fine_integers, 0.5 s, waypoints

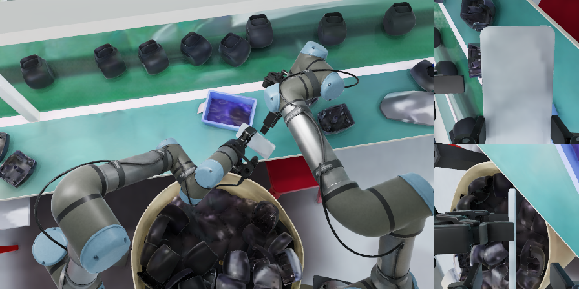R 517 -130 227, -59 30 -75, 66 -36 -66, 70. L 489 -76 179, 67 -35 -66, -58 31 -75, 66. Camera 27 -50 1485, 30 6 -95, 19 -98 0
51742,-12974,22674,-21297,-12762,4910,6987,48914,-7623,17881,-12985,21668,-9831,6597

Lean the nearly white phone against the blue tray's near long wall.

49507,-11811,20032,-21237,-12804,4769,2984,48915,-7622,17882,-12976,21672,-9829,5002
